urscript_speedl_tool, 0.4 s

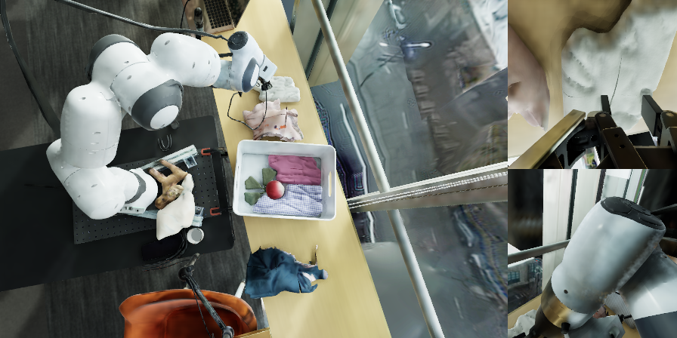R 68 983 600, 35 92 15, -10 -13 99, 36. Camera 1075, 0 98 20, 100 0 0

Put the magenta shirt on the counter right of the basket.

speedl(in_tool([-0.079, -0.171, -0.160, 0.07, 0.19, 0.09]), a=5)
rq_move(153)
